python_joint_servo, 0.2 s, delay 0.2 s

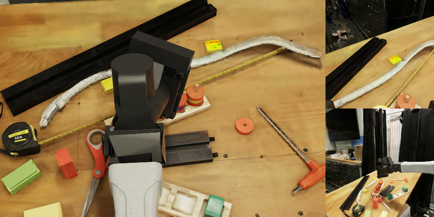R joints 8 120 112 -17 20 15, 603 40 118, 89 -21 -40, -27 -96 -10, 32. Camera 150 -1 777, 52 5 -85, 9 -100 0
arm.servo_j([0.142, 2.099, 1.963, -0.296, 0.342, 0.261])
arm.gripper.move(0.032)

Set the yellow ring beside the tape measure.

arm.servo_j([0.005, 2.150, 2.021, -0.200, 0.172, 0.133])
arm.gripper.move(0.022)
